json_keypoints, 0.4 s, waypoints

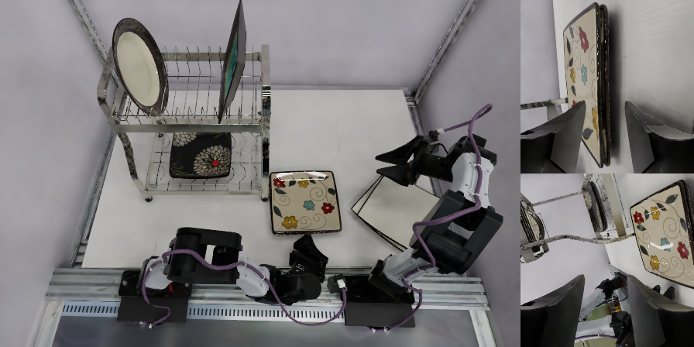R 292 -307 220, 54 74 -40, -27 -30 -91, 46. L 122 -124 41, 74 -57 -36, -44 -1 -90, 43. Camera -176 8 968, 50 2 -87, 2 -100 0
{"right": {"points": [226.8, -395.5, 268.4, 300.7, -297.1, 250.1, 282.8, -316.8, 190.0]}, "left": {"points": [33.3, -55.5, 84.3, 108.1, -124.4, 13.4, 135.8, -123.7, 69.5]}}

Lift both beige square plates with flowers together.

{"right": {"points": [226.9, -395.4, 268.5, 300.7, -297.0, 250.1, 282.9, -316.7, 190.2]}, "left": {"points": [72.4, -54.1, 74.5, 148.0, -122.6, 4.1, 175.5, -121.3, 59.7]}}
